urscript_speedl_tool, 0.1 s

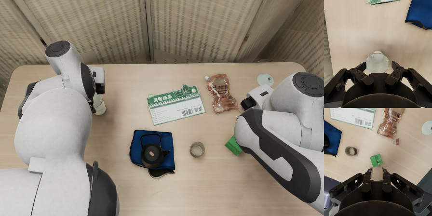R 298 728 234, 0 100 0, 89 0 46, 32. L -285 813 398, 1 100 0, 12 0 -99, 85. Camera 903, -1 91 41, 100 1 0

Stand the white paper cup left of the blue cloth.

speedl(in_tool([0.000, 0.000, 0.000, 0.00, 0.00, 0.00]), a=5) # right
rq_move(160) # right
speedl(in_tool([0.000, 0.000, 0.000, 0.00, 0.00, 0.00]), a=5) # left
rq_move(1) # left
